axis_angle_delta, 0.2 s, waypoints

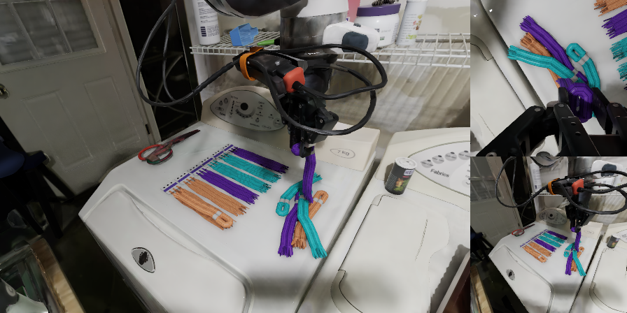R 546 -320 200, 0 0 -100, 44 90 0, 30. Camera 194 -488 446, 59 58 -57, 66 -75 -8

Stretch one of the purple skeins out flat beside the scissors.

position: 0.8 -0.5 1.3; rotation: -0.04 0.49 -0.87 0.2; gripper: 0.0
